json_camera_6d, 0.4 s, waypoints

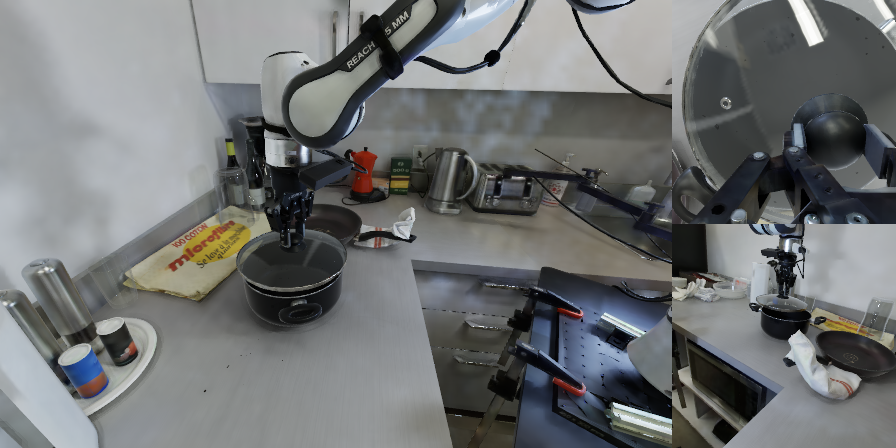R -95 30 593, -3 90 44, -50 37 -78, 47. Camera 496, 2 -89 -46
{"arm": {"position": [-0.095, 0.030, 0.593], "rotation": [0.863, 0.243, -0.443, -0.505, 0.369, -0.781], "gripper": 0.047}}

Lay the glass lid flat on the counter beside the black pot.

{"arm": {"position": [-0.015, 0.087, 0.447], "rotation": [0.857, 0.247, -0.452, -0.515, 0.383, -0.767], "gripper": 0.006}}
